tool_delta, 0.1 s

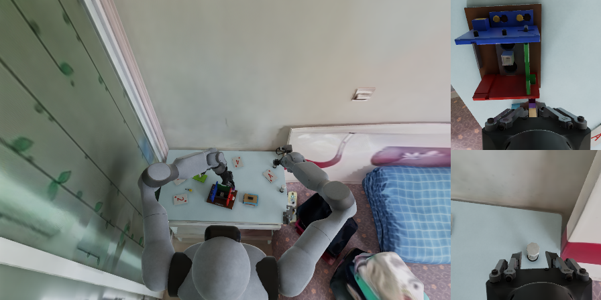R 307 1306 795, -8 86 51, 99 1 14, 41. L 27 1311 624, 39 91 -14, 31 1 95, 11. Camera 1396, -1 83 56, 100 2 0

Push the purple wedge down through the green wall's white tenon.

R500500500500500500501 L500500500500500500512
